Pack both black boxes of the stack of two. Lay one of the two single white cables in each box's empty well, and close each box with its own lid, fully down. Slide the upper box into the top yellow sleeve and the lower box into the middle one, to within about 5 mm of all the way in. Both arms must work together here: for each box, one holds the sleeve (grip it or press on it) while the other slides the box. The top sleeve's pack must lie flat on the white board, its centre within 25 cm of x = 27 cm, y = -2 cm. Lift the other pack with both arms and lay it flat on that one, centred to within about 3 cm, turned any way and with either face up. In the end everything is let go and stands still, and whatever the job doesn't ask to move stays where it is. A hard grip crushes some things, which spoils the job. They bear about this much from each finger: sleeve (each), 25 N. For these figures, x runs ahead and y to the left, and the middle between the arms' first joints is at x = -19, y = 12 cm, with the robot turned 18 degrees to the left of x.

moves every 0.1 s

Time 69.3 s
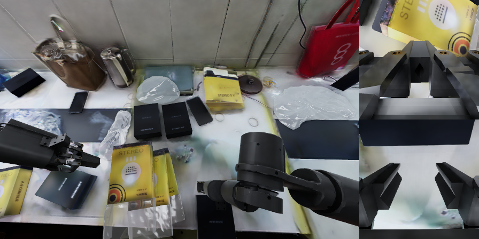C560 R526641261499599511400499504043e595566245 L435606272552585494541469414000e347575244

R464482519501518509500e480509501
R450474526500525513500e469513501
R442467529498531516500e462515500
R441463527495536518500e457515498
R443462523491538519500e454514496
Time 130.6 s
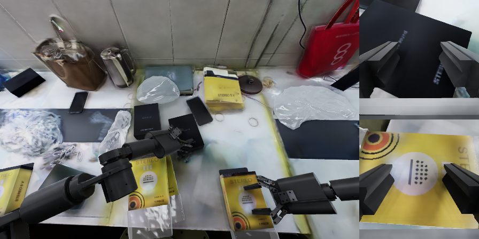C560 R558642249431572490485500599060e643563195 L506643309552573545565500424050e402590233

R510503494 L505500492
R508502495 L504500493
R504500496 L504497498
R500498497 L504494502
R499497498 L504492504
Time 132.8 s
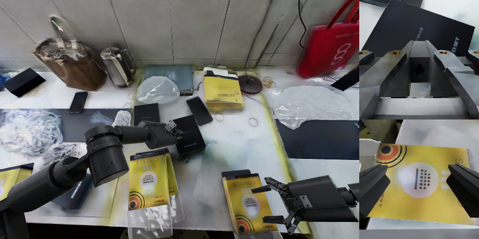C560 R561634245433573488483500598068e647556194 L496636310545582534562498421000e403584238

L453498499486507506500e490483518
L465491493488508502500e491486515
L480491493492506500500e494490510
L494495497496502500500e499494505
hold
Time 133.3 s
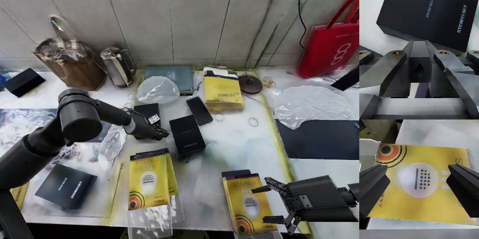C560 R561634245433573488483500598068e647556194 L483634309544588517555489417000e400579244

hold
hold
hold
R500492501e502495500
R500477500e504488500
R500475500e505487499
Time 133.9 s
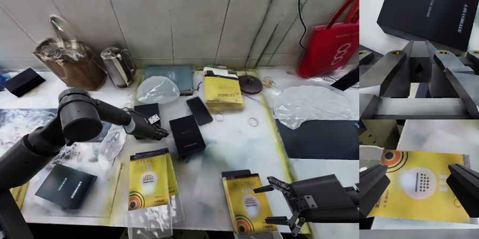C560 R561629246433573488483500599068e648554194 L483634309544588517555489417000e400579244

R501488500e502493500
R501497500
hold
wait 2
R500502506501500500500e498503502
R499507521504501499500e494511508
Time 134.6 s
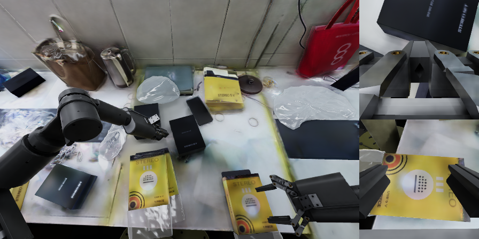C560 R561627248433574489483499599068e647554195 L483634309544588517555489417000e400579244

R498513541507502498500e488521516
R496518558509503497500e480529525
R492520571510503496500e472533534
R485520578510503496500e463533543
R477517580510502495500e454529549
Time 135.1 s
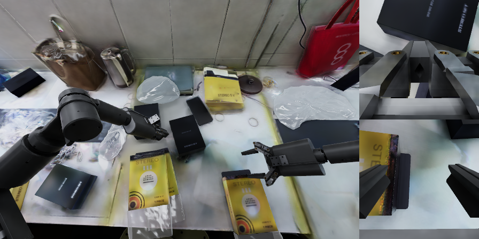C560 R558637282439579506488484598068e633568212 L483634309544588517555489417000e400579244

R469514577508500494500e446522554
R461510571506499493500e440513557
R454505561505497492500e436503554
R450501548503495491500e435494549
R450498536502495491500e437487542
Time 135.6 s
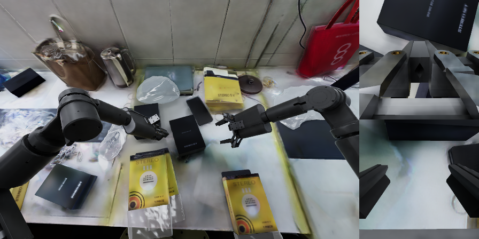C560 R538642314451587511482478596068e604571238 L483634309544588517555489417000e400579244

R455495526502494491500e443483533
R462494516501494492500e451482525
R471493509501495493500e463485517
R483495505501497496500e478490509
R493498502e491496504
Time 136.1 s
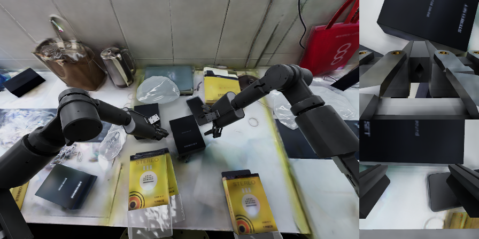C560 R523639321460591509472479594068e584565249 L483634309544588517555489417000e400579244

hold
hold
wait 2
R502503499500500499500 L501506500502501501500
R504505499500501498500 L501512500504501503500
R504506499501501498500 L502514500504500504500
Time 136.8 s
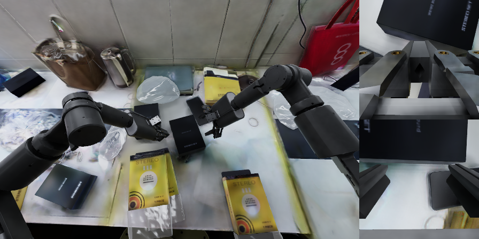C560 R524640321462592509471479593068e584565249 L483637309541589520554493416000e400579244

R504506499501501498500 L502514500503500504500e490496507
R503504499 L501509500502501502500e485492511
R500507500 L499509501
R499512500 L500511501
R499515499 L501512500
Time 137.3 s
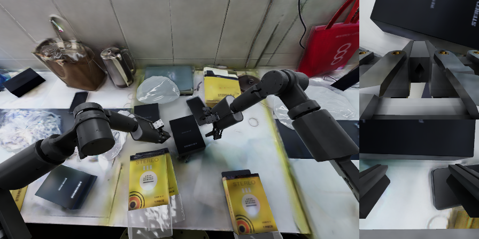C560 R525644321464593510473479594068e584567248 L484642309539589522554497416000e397579246

R499514499 L501512500e496499502
R499514499 L501513500e496498503
R499514500 L501512500
R498514500 L501512501
R498510499 L501508500
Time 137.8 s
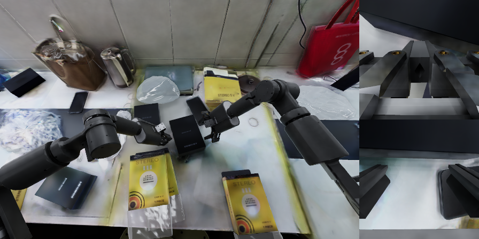C560 R524652321464593510472479594068e583569247 L485648309540589522554496416000e397579246

R497504498 L503503501
R495501498 L505501502
R494500498 L505500502
R493500498 L506499502
R494500499 L506500502
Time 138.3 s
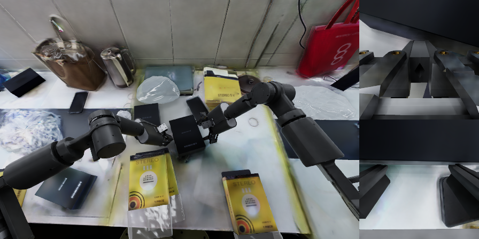C560 R522652320464593510472479594068e582570247 L487650309539590521554496416000e399578246

R495500499 L506500502
R497500498 L503500500
R499500497 L502499499
R500500496500501500500 L503500498499500498500e495497504
R501500495 L503500497498501497500e494497504
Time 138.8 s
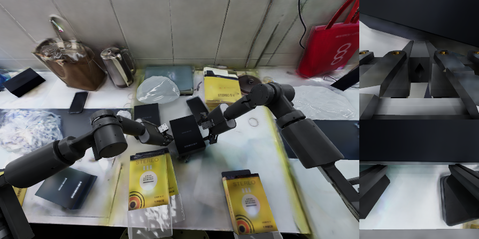C560 R522653319465593511473478594068e583571246 L487651309539590520554496416000e399577247

R503500491500502500500 L504500494496503496500
R505500487500503500500 L506500492495503494500
R504500489 L505500493496502494500
R504500489500502500500 L505500493496502495500
R505500487500503501500 L507500492496503494500
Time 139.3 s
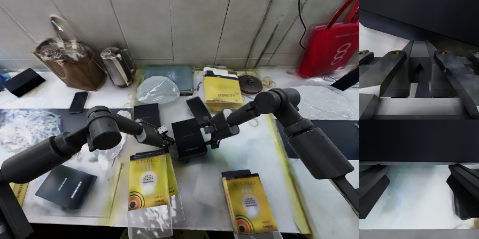C560 R525653314466593513477478595068e589575242 L489651305548587511548485413000e397577247

R504501489499503501500 L506500493497502495500
R504501489499503500500 L505499493499502501500e500493505
R504500487 L506499492501503506500e508487507
R505500487500503500500 L507497492501503507500
R503500492 L505498495501502504500
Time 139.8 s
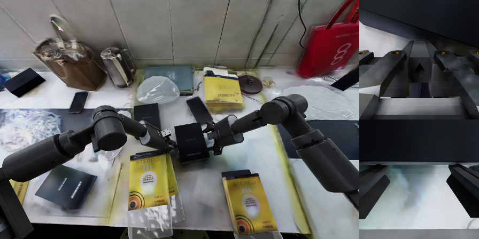C560 R528653308467593514482479596068e595578237 L491651301544589508544486411000e400573249

R503500491500502500500 L504498495501502505500
R504500488500503501500 L505498492501503507500
R505500487500503501500 L507497491502504508500
R503500492 L505498495501502504500
R505500493500502500500 L508498497503502500500
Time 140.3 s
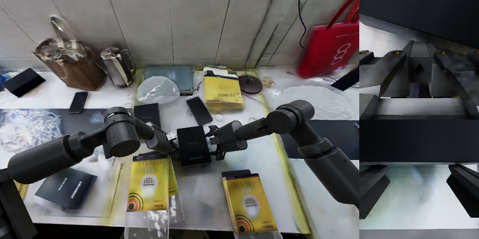C560 R530653303467593516488479597068e600580234 L493650298535593509541493409000e406570249

R509500492500503500500 L511499496506503499500
R511500492500502500500 L512499496507503499500e503515489
R510500491500503500500 L512499496506503499500e505515488
R509500491500503500500 L512500495506504499500
R509500492500502500500 L511500496506504499500
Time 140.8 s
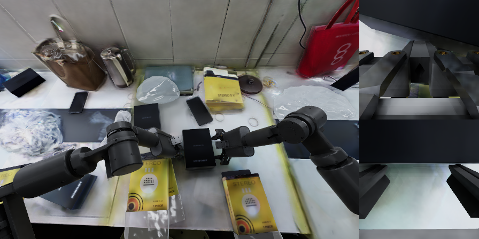C560 R535653299469593518494479598068e606581230 L499650297538591518535504406000e406575245

R505500495 L507499498504502499500
R505500495500502499500 L507500498501501498500e503507493
R506499494500503498500 L508500497500502497500e504507492
R506500494500502497500 L509500497500503496500
R506500495500502497500 L508500498500502497500
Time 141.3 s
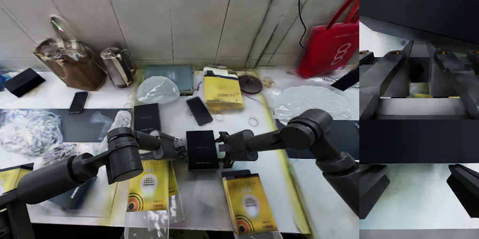C560 R539653296473594519497479598068e608581228 L502650296542589518531505405000e407578242

R505499495500502498500 L507500498500502497500
R504499496500502498500 L507499498500502497500
R504500496 L506499498500502498500
R503500496500501499500 L506499498500502498500
R503500497500502498500 L505500498
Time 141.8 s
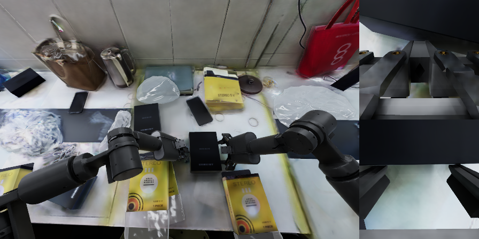C560 R542653294477595520500479598068e610581227 L505650295546587517528504404000e407579242

R502499497 L504500498500501498500
R502499498501501499500 L504500499
R502500498 L504500499500501498500
R501500498500501499500 L504499499
R501500498 L503499499
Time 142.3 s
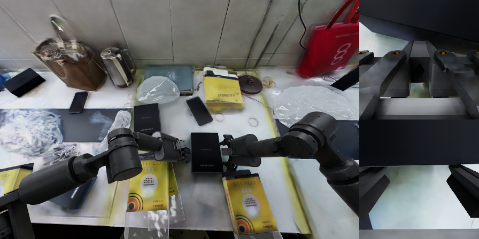C560 R543653293479596521501479598068e610581226 L506650294548586516526503404000e406579242

R501499498 L503499499500501499500
R499499498 L503500498
R498500498 L502499498501500500500
R498500498 L502499498502500501500
R498500497 L502499498502500501500
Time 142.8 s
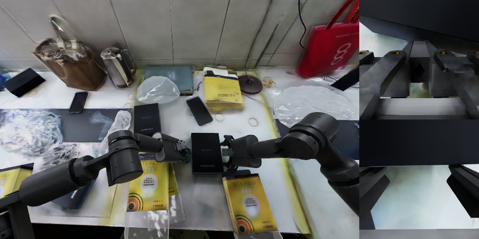C560 R544653293480596521501479598068e610581226 L507650294547586517526505404000e406580241

R498500497 L502499498502499500500e502507493
R497499498 L502499498502499500500e503507492
R497499498 L503500497502500501500
R497499497 L503499497502500501500
R497499497 L503499497502500500500
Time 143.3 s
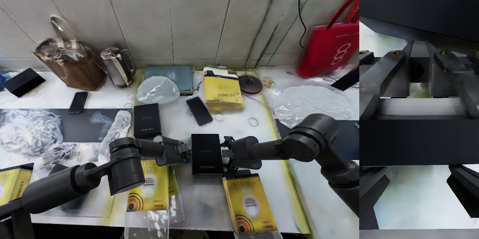C560 R544653291480596521502479598068e611581226 L507650293545587521526509404000e407582239

R497500498 L502499498
R497500499 L502499499
R497499500 L502499499
R497499500 L502499499
R497499500 L502498499
R497499499 L502498500
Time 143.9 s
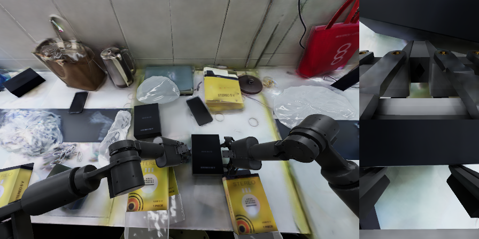C560 R544653291481596521502479598068e611581225 L507650292545586521526510404000e407583238

R497499499 L502499500
R497499500 L502499499
R497500500 L502499499
R497499500 L502499500
R498499500 L502499500
R498499500 L503498499
R497499500 L502498499
R497499500 L502499500
R497499500 L502499500
R497499500 L502499499
R497499500 L502499499
R497494499500499503500 L502493500
R497488500500499506500 L502487500500500498500
R497485500500499507500 L502484500
R498485500500499508500 L501485500500500498500
R497485500500498508500 L502485500500501498500
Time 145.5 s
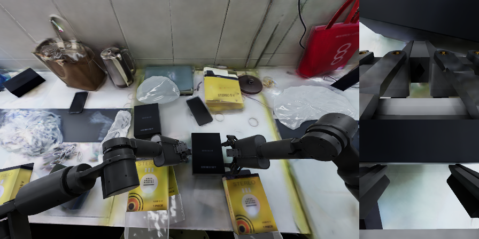C560 R543647291471593520501480598068e615579224 L507645292547586521526509404000e406583239

R497488500500499506500 L502487499
R498489502493500503500 L502488501
R498488503486500501500 L502488504
R496491508489499501500 L502493509500500498500
R496498512495500501500 L501500512
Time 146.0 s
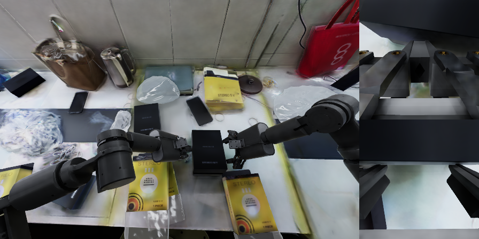C560 R544644293467594506502494600068e611575231 L507641294549585521526509404000e406581241

R496502513496500501500 L501503513500500498500
R497502513496499500500 L502502513500500497500
R497501514496500500500 L502502514
R496501514497500501500 L502502514500500498500
R496503513496500501500 L502503513502500498500
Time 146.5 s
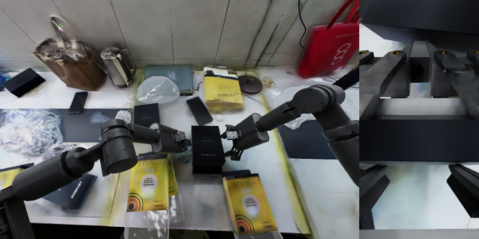C560 R544646299467594499502501600068e603573238 L507643302551583521526509404000e406578243

R497505512496500501500 L502504512504500499500
R497505512496500501500 L501505512504500500500
R497506512496499500500 L501506512504500500500
R496503508 L502503508503500499500
R502500503 L496501503
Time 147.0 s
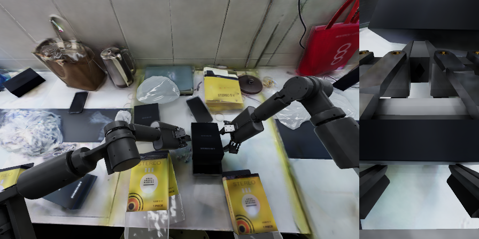C560 R544648305467594494502507600068e596569244 L507644307552581526526515404000e405578243

R509499501 L490500500
R511499501 L489499500
R511500500 L488500500
R506500500 L493500500
L498497500500500500540
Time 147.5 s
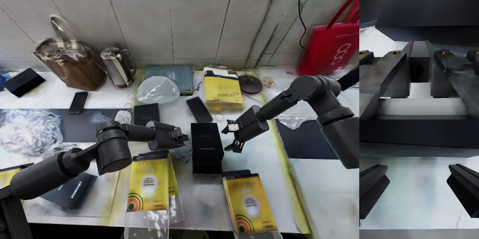C560 R547647305466594495501506600068e598568244 L505643307554580526525515404003e402580243

L500493500500500500540
L501492500500500500540
L501492500500500500540
L500493500500500500530
L500494500500500500520
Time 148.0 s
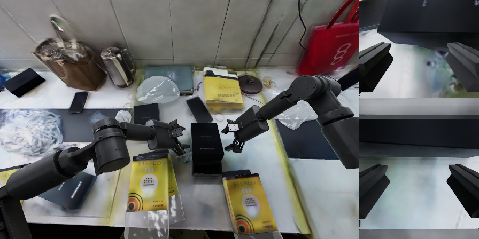C560 R547647305466594495501506600068e598568244 L505640306553580526525514404067e402580243

L501495500500500500506
L501495500
L500495500
L500496500
L500497500
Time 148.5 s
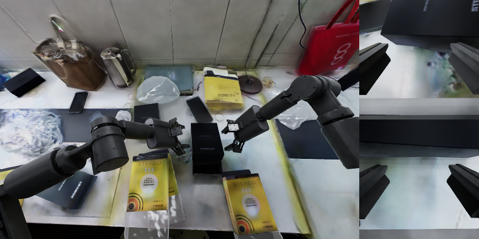C560 R547647305466594495501506600068e598568244 L505638306553581526525514404070e402579244

L500497500
L500497500
L500497500
L501497500
L500497501
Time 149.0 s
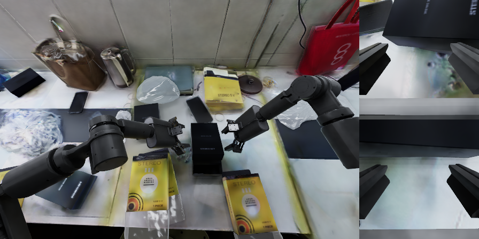C560 R547647305466594495501506600068e598568244 L505636306553581526525515404070e402579244

L500497500
L500498500
L500498500
L500498500
L500498500
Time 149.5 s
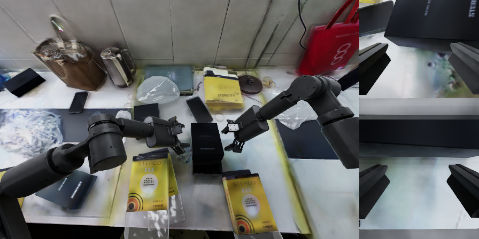C560 R547647305466594495501506600068e598568244 L505635306553581526525515404070e402578244

L501497500
L500497500e498496504
Le498496504
hold
hold
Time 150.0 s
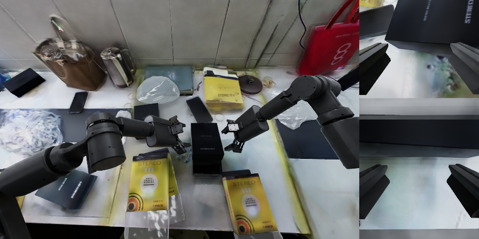C560 R547647305466594495501506600068e598568244 L505633306554580526525514404070e400577246

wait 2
L492499500499500501500e496500501
L469496498497499504500e483501504
L445491494496499507500e469502507
L431489491496500509500e462501507
L434488490496501509500e464500506
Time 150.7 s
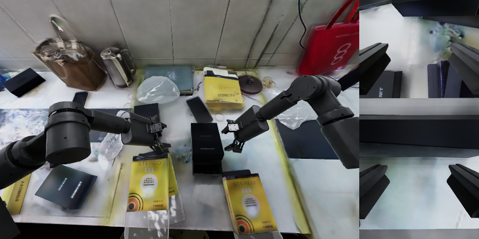C560 R547647305466594495501506600068e598568244 L482630303545587521524511404070e390578248

L455491493498501506500e476499504
L482496497e489500501
L496500499
hold
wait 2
L488505501499500502500e494501500
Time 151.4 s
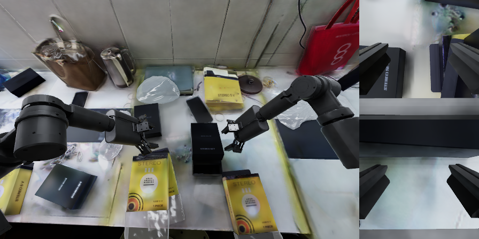C560 R547647305466594495501506600068e598568244 L473628303541589520523511403070e382578249

L453517501497499507500e477503499
L409529499494499512500e455505495
L375533494492499516500e438504491
L358528485491499519500e430499487
L357517477491499519500e430493483
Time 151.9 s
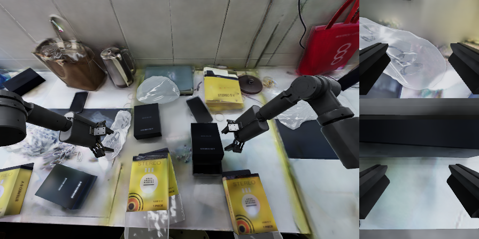C560 R547647305466594495501506600068e598568244 L417641300516598510521506403070e358578246

L371506472491500516500e437490481
L398499473492500513500e451489482
L438496482495500508500e471491489
L477498493498500503500e488496495
L496500498
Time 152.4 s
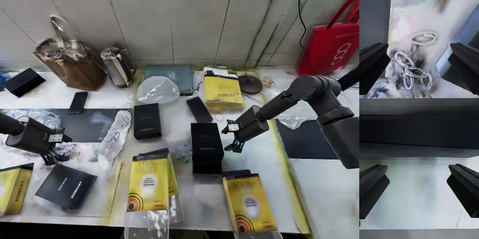C560 R547647305466594495501506600068e598568244 L380641292499600501521501402070e338574240

hold
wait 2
L500505500
L500510500
L501511500
L501510500
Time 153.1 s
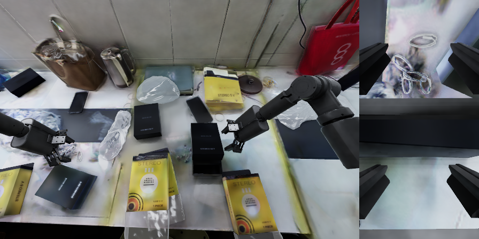C560 R547647305466594495501506600068e598568244 L380644292500600501521501402070e339575239

L500509500
L500508500
L500506500
L500506500500501500505
L500506500500501500505
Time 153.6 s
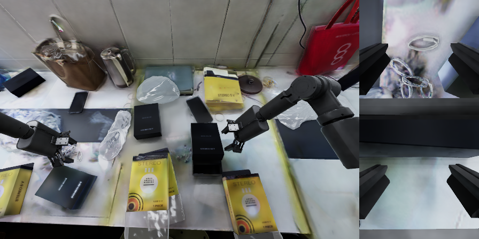C560 R547647305466594495501506600068e598568244 L380648292500600501521501402071e339577238

L500506500
L500505500
L500505500
L500504500
L500504499
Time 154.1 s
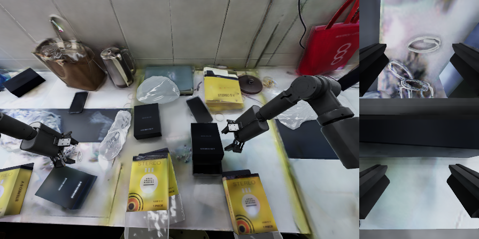C560 R547647305466594495501506600068e598568244 L381651292500600501521501402073e339577238

L500503499
L500503500
L500503501
L500503500
L500502500
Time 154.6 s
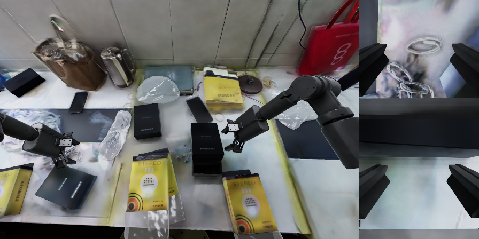C560 R547647305466594495501506600068e598568244 L381652292500600501521501402073e339578237

L500502500
L500503500
L500503500
L500502499
L500502500
